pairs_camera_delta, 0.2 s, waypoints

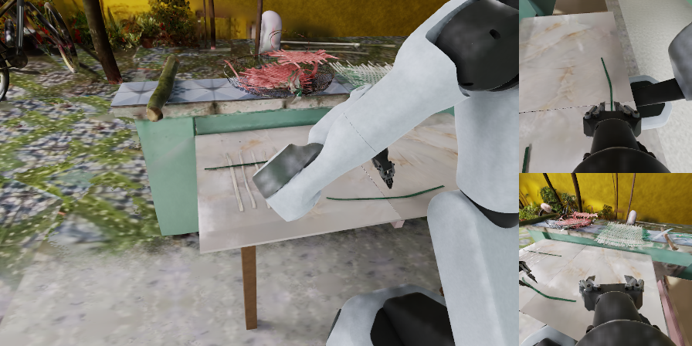R 749 -150 958, -39 2 92, 88 -29 38, 90. L 397 32 938, 43 69 58, 11 60 -80, 27. Camera 655, 0 -79 -61

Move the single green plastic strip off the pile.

L: position x=-59 y=-24 z=+19 rotation rx=+0.9 ry=-0.9 rz=-0.3 grip=+1
